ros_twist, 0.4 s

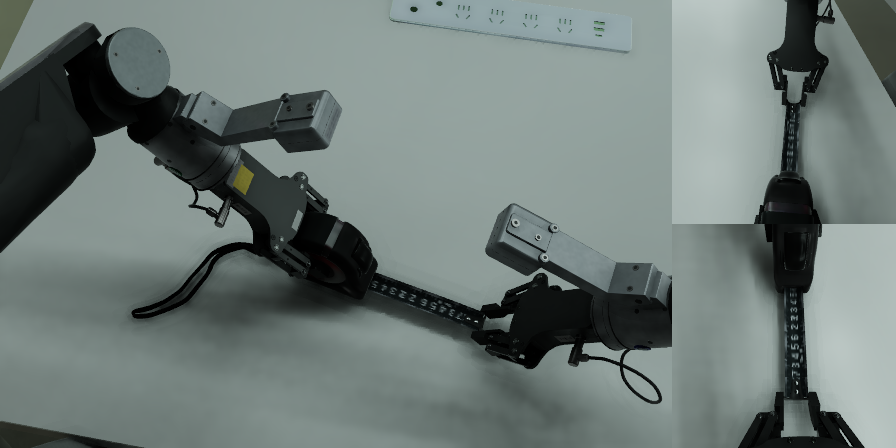R 477 -104 24, 15 62 -77, 97 -24 0, 22. L 516 73 59, -7 -66 -74, -99 11 0, 43. Camera 107 -17 821, 49 9 -86, 18 -98 0

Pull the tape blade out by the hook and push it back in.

right_twist: {linear: {x: 0.029, y: 0.126, z: -0.002}, angular: {x: 0.00, y: 0.00, z: 0.00}}
right_gripper: {position: 0.000}
left_twist: {linear: {x: 0.000, y: 0.000, z: 0.001}, angular: {x: 0.00, y: 0.00, z: 0.00}}
left_gripper: {position: 0.028}
